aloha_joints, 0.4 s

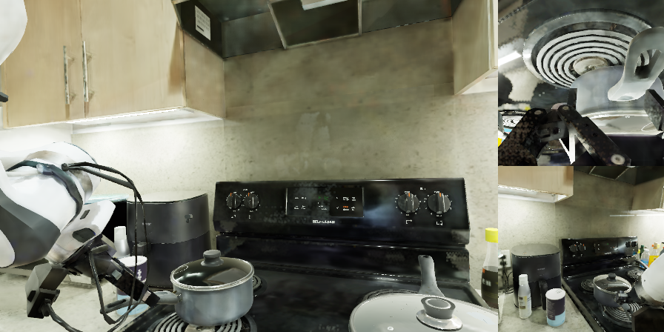R joints 0 -8 24 -153 -81 150 127, 458 127 159, 60 -32 -73, 48 87 1, 67. Camera 13 -284 405, 92 39 -1, 39 -92 -4
[-0.001, -0.144, 0.413, -2.679, -1.416, 2.626, 2.212, 0.76]

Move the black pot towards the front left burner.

[-0.027, -0.048, 0.362, -2.623, -1.453, 2.706, 2.126, 1.00]
